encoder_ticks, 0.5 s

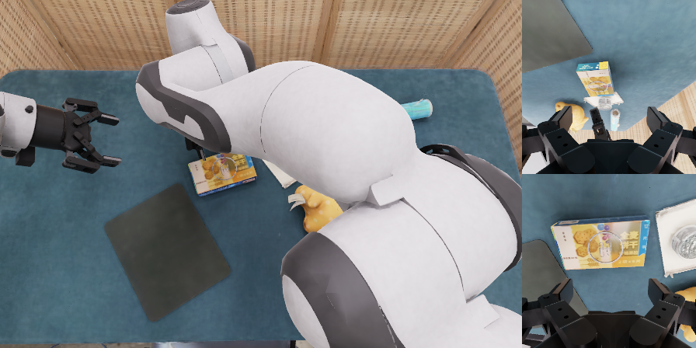R joints 24 35 9 -93 -1 108 -31, 508 75 124, -32 -11 -94, 31 -95 1, 85. L joints 1 7 21 -133 -55 116 -90, 491 289 191, 16 -69 -70, 97 23 0, 85. Camera 167 -16 874, 36 1 -93, 4 -100 1
2319,2451,2148,994,2037,3280,1700,85,2062,2132,2285,534,1423,3370,1029,85

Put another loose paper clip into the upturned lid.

2319,2458,2149,1004,2040,3275,1700,85,2062,2132,2285,534,1423,3370,1029,85
